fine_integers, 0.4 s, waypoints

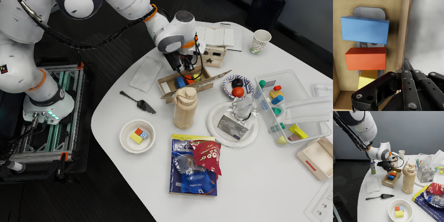R 613 194 29, 10 3 -99, -37 93 -1, 1. Camera 468 -508 918, 3 46 -88, 100 -6 0
61306,19392,2854,-5706,29867,183,61

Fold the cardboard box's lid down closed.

61124,18346,2952,-5959,29826,259,29
